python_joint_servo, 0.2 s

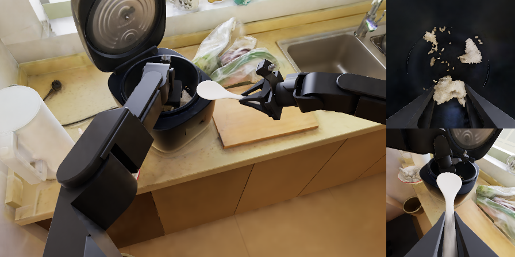R joints -76 56 92 -95 -72 13 18, 516 -178 233, 53 66 -53, 81 -57 9, 16. L joints 69 4 -70 30 63 12 -67, 654 5 114, 25 -9 -96, -35 -94 0, 52. Camera 113 71 773, 54 -15 -83, -27 -96 0
right.servo_j([-1.327, 0.969, 1.610, -1.650, -1.261, 0.226, 0.311])
right.gripper.move(0.016)
left.servo_j([1.212, 0.067, -1.216, 0.521, 1.094, 0.202, -1.168])
left.gripper.move(0.052)

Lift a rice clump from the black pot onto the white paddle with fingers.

right.servo_j([-1.324, 0.967, 1.612, -1.647, -1.257, 0.226, 0.305])
right.gripper.move(0.000)
left.servo_j([1.255, 0.020, -1.203, 0.611, 1.097, 0.233, -1.219])
left.gripper.move(0.050)
